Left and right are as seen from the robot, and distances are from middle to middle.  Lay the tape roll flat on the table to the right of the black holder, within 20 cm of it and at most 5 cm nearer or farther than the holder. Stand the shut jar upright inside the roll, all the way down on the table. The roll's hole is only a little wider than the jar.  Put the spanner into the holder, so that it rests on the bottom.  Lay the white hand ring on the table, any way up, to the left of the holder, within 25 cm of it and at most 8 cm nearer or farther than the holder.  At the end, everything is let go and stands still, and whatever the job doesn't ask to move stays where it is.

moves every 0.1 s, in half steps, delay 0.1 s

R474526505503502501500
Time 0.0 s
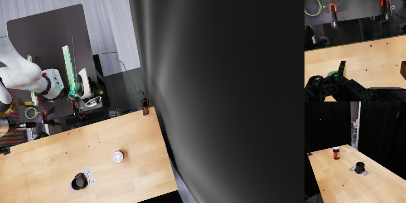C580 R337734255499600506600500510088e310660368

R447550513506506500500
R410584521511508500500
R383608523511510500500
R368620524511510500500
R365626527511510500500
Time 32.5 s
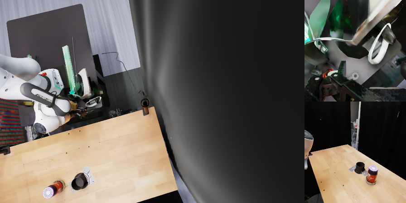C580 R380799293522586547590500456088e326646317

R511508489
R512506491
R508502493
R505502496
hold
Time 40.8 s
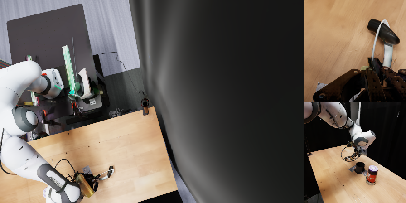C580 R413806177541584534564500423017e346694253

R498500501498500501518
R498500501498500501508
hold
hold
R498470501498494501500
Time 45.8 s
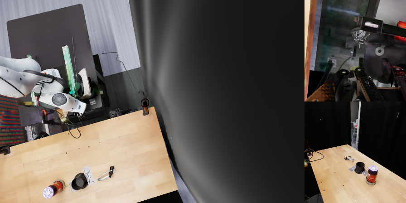C580 R376813287495600498455499589034e334648310

R512502493
R511502494
R507502497
R504502499
hold
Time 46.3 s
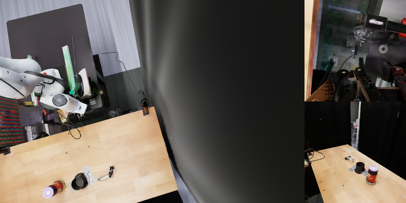C580 R378813286496600499456499590034e335648309

hold
hold
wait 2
R483504511498500501494
R471510519498500501494
R465512522500500500495
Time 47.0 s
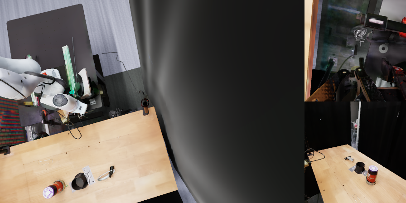C580 R377813287496600498455500589028e335649308

R465518522
R470520518
R476520515
R486516509
R496518501
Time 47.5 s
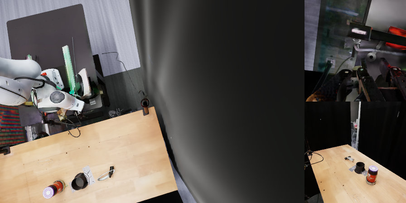C580 R371816291496600498455500589028e335650302

R502518499
R504518499
R506516500
R508514499
R508510499
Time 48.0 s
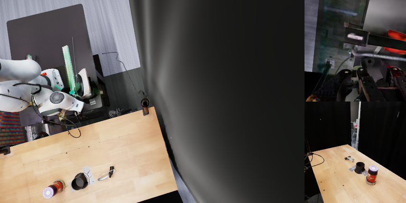C580 R371819291496600499456499590028e336652297

R508508499
R506508498
R506506498
R504506499
R504506499
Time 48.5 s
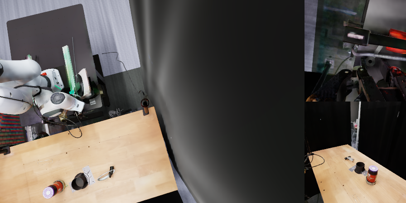C580 R371820291496600500456499590028e338653294

R503504497
R505504496
R505504496
R505502496
R504502499
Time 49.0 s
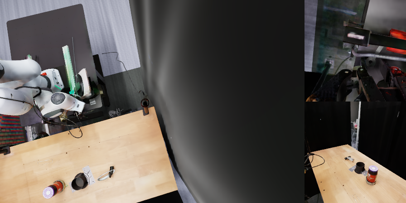C580 R371820291496600499456499590028e338654293

hold
hold
hold
hold
hold
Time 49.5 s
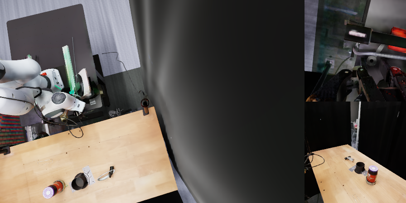C580 R372820291496600499455499589028e339654293

R497502499
R497504499
R497504499
R499506498
R500506500
R502508499
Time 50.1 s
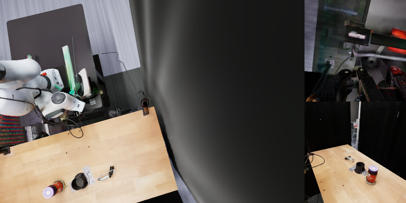C580 R371821291496600499455499589028e339654292

R502508499
R502508499
R499508498
R499508498
R499508498
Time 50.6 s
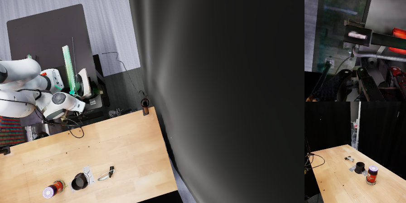C580 R371822291496600499455499589028e340655291

R500508500
R500500500
hold
hold
hold
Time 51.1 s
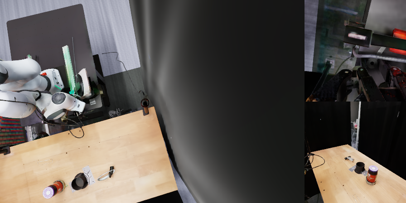C580 R371822291497600499455500589028e341655290

R500502500500500500472
R500504500500500500472
R499504503500500500475
R498504505501500502483
R498504505501500502483
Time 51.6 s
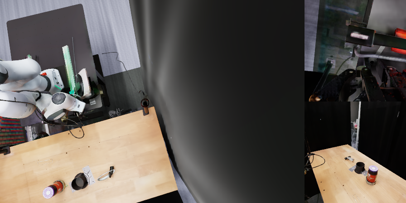C580 R372822290497600498455500589018e341655290

R498504505501500502483
R498504505
R497504503
R495504504
R497504503
R511502496
R527498488
R544496479
R552494474
R552484468500500500490
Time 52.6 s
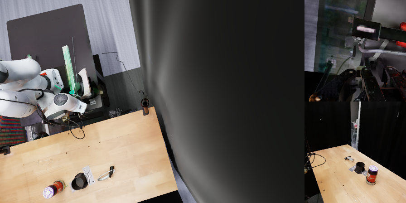C580 R376822289496600499457499590018e341655291

R548474463499502498490
R541440440499514496490
R532410413495524493490
R519380375493538492490e442440669
R506358346490548491490e441440689
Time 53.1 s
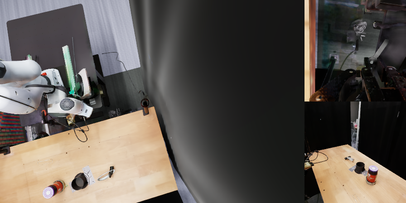C580 R388817283499600503465497594018e339653296

R490354314488556492490e446450668
R482354289489562489490e452460633
R475368270489564487490e459474578
R471392269491558488490
R465428293494552489490
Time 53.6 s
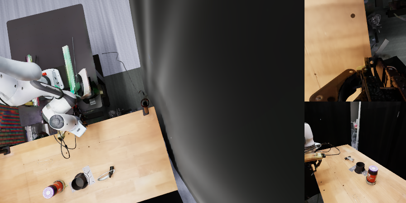C580 R388798250505600497499503600018e333648307

R466454308498550490490
R472466312500552489490
R476470310501550491490
R479472307501550491490
R477472303501550491490
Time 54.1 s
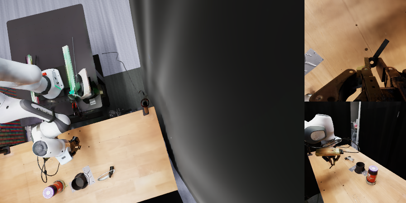C580 R383790217510599493531503595018e330651297

R479472301501552491490
R478474299499552492490
R484488305499550492490
R490504314499548492490
R499520338499542492490
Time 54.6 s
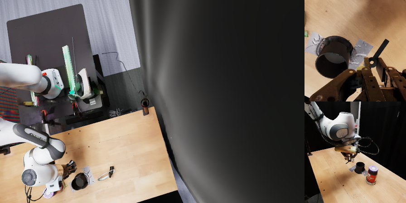C580 R380787184514598489560501580018e329659280

R505532359500538494490
R508530390500528496490
R507524412499522498490
R502508437498512501490
R495494457498508501490
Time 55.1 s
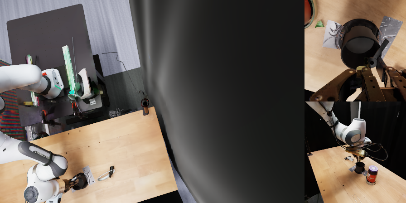C580 R383795167516598487574497568018e330669267

R489484470
R485478478
R484476480
R483478483
R484482487
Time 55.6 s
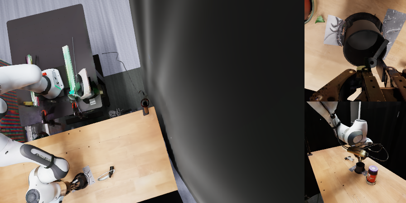C580 R383794164516598486575497566018e331671265

R486486492
R491490499
R494494502
R495496504
R498496505
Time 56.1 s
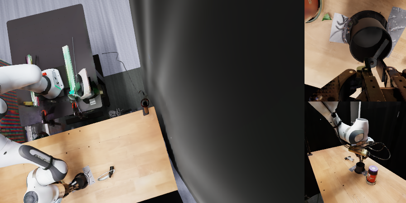C580 R382793162515598486575498566018e331671265

R498498505
R500498506
R500500506
R500500506
R500500506
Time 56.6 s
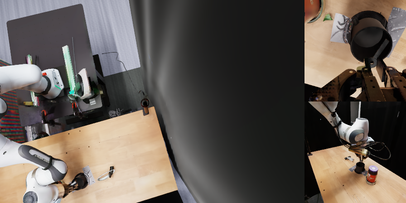C580 R382793163515598486575498566018e330670265

hold
hold
hold
hold
hold
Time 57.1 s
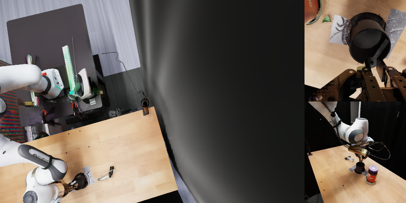C580 R381793164515598486575498566018e330671265

hold
R502526495
R504548492
R505562490
R505560485
R506558481
R505552479
R505548479
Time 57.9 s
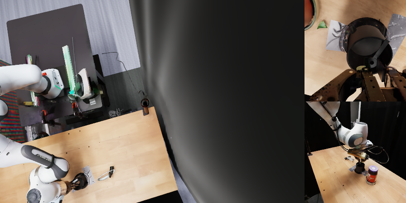C580 R381799165515598487575497566018e330673263

R505552479
R503558480
R503560480
R503564480
R502566482
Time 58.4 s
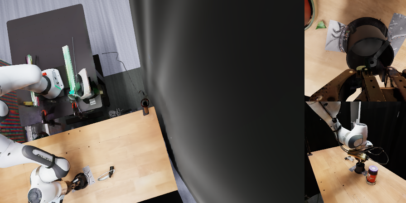C580 R382801165515598487575497566018e331674262

R502564482
R500560483
R500554483
R500548483
R500542483
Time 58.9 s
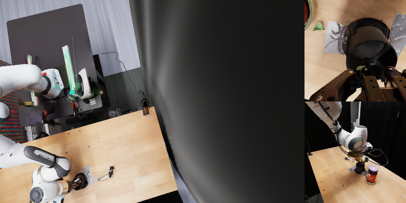C580 R382804164516598486575497566018e331676260

R501540485
R502534489
R506524487
R508508488
R508496488
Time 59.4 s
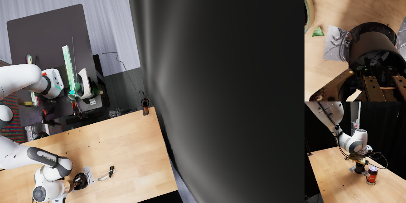C580 R381810164515598487575498566018e332678258

R505490490
R500490496
R497494499
R497498503
R498498505
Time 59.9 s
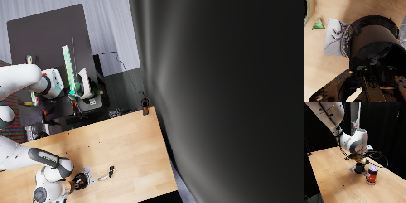C580 R382809162515598485575499566018e332679258

R498498505
R498498505
R498498505
R498498505
R498498505
R498498505
R498498505
R498498505
R498498505
R498498505
R498498505
R499496503
R499496503500500500514
R498496501500500500509
R499498503500500500509
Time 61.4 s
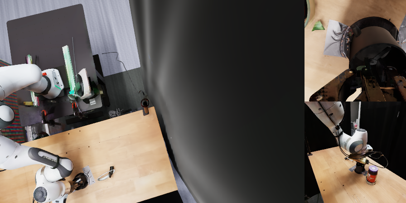C580 R382809162515598485575499566025e332679258

hold
hold
R500500500
R499472498
R501444497
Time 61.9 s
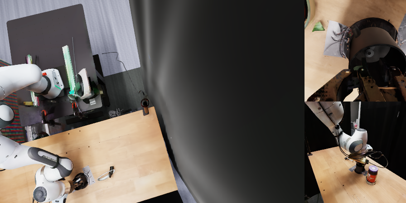C580 R382808162515598485575499566026e332677260

R501410502
R502388506
R502380516
R498384529
R498404539
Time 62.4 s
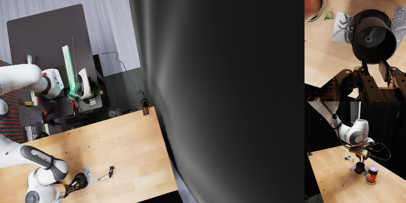C580 R381790162514598484575500566026e331670266

R495420544
R498442539
R498456535
R500476523
R504488516
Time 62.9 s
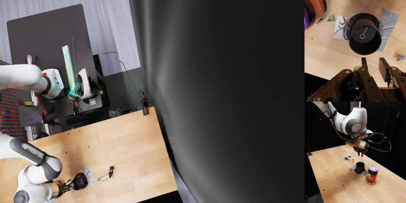C580 R380778167513598484576500565026e329662274

R505498509
R506500504
R507500502
R509498501
R509498501
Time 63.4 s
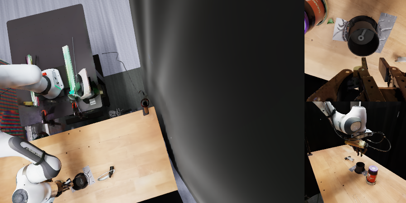C580 R380778168514598485576499565026e329661275

R506500500
hold
hold
hold
hold
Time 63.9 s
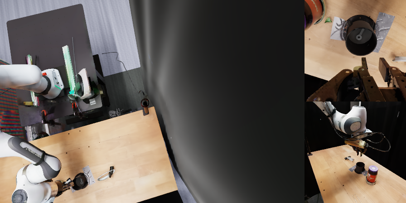C580 R381778169515598485575499566026e329661275

hold
hold
hold
hold
hold
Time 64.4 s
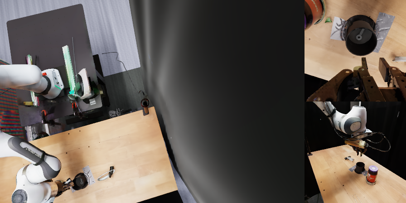C580 R381778169515598485575499566026e329661275

hold
hold
hold
hold
hold
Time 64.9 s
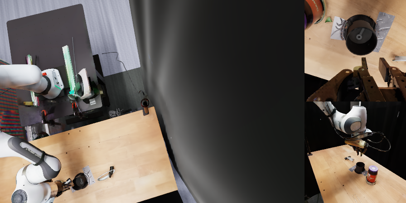C580 R381777169515598485575499566026e329661275

hold
hold
hold
hold
hold
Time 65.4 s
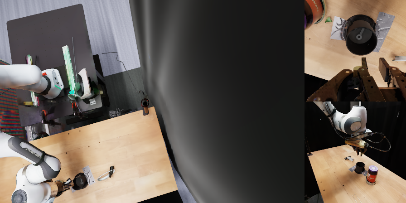C580 R381777169515598485575499566026e329661275

done
